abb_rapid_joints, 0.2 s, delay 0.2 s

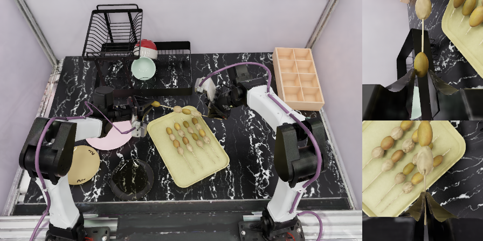R joints 12 104 79 -40 -37 -52, 381 -138 130, 21 66 -72, 96 -29 1, 2. L joints -14 113 57 27 57 94, 442 73 124, 27 -93 -25, -39 13 -91, 19. Camera -151 -25 956, 53 -1 -85, -4 -100 -1
T_ROB_R: MoveAbsJ [12.0,104.2,79.2,-39.8,-36.8,-52.0], vmax, fine, tool0;
T_ROB_R: g_MoveTo 1.6;
T_ROB_L: MoveAbsJ [-14.0,112.6,57.4,27.5,57.1,93.8], vmax, fine, tool0;
T_ROB_L: g_MoveTo 18.8;

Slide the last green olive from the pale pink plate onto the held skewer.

T_ROB_R: MoveAbsJ [12.0,104.2,79.2,-39.7,-36.7,-52.2], vmax, fine, tool0;
T_ROB_R: g_MoveTo 0.0;
T_ROB_L: MoveAbsJ [-16.5,113.2,54.1,36.6,53.9,87.6], vmax, fine, tool0;
T_ROB_L: g_MoveTo 17.3;
